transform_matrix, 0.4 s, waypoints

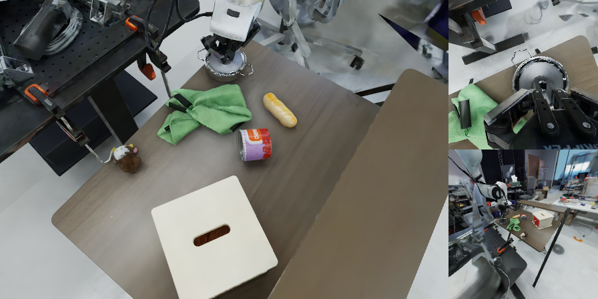R 478 244 47, -21 6 -98, 29 96 0, 17. Camera 811 -126 554, -30 33 -90, 73 68 1
matrix: -0.934 0.286 -0.212 0.478 0.280 0.958 0.060 0.244 0.220 -0.003 -0.975 0.047; gripper: 0.017

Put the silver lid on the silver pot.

matrix: -0.935 0.284 -0.212 0.476 0.277 0.959 0.060 0.243 0.220 -0.003 -0.975 0.049; gripper: 0.000
